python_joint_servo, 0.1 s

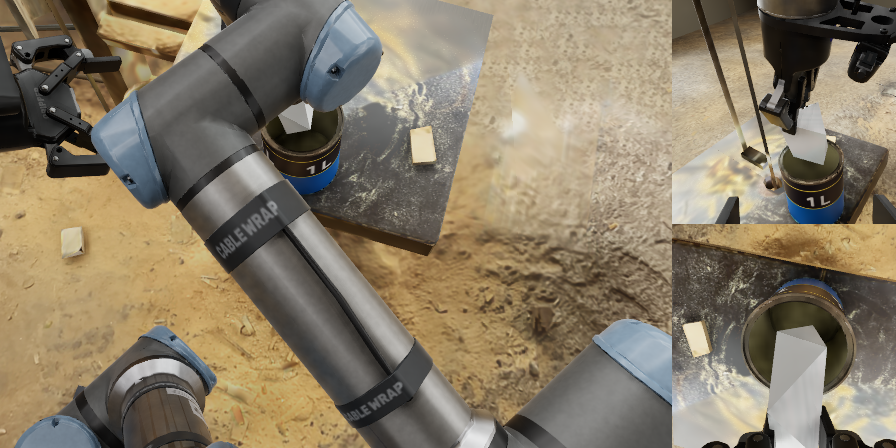R joints -33 -117 -52 -102 78 -135, 524 157 862, 15 -13 -98, -19 97 -16, 30. L joints -30 -64 -108 -133 35 131, 407 299 931, 56 -69 -47, -78 -62 -2, 88. Camera 167 28 1586, 25 4 -97, 28 -96 4
right.servo_j([-0.580, -2.045, -0.914, -1.785, 1.369, -2.362])
right.gripper.move(0.030)
left.servo_j([-0.515, -1.117, -1.886, -2.316, 0.603, 2.291])
left.gripper.move(0.088)

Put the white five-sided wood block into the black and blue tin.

right.servo_j([-0.577, -2.015, -1.015, -1.705, 1.362, -2.367])
right.gripper.move(0.000)
